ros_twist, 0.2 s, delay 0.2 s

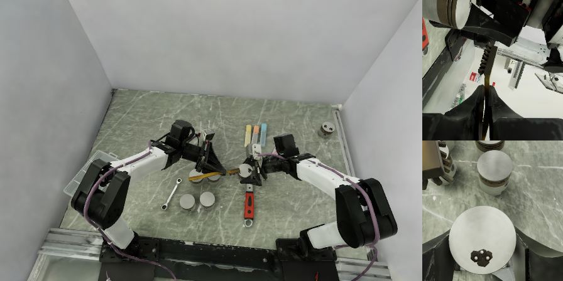R 253 -95 91, 3 91 -40, 100 -3 1, 56. L 225 -15 180, -20 -95 -25, 16 -28 95, 6. Camera -109 26 901, 53 0 -85, -1 -100 0

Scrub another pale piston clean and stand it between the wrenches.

right_twist: {linear: {x: 0.001, y: 0.000, z: 0.004}, angular: {x: 0.01, y: -0.01, z: 0.01}}
right_gripper: {position: 0.015}
left_twist: {linear: {x: 0.001, y: 0.001, z: -0.003}, angular: {x: 0.02, y: 0.02, z: 0.01}}
left_gripper: {position: 0.000}
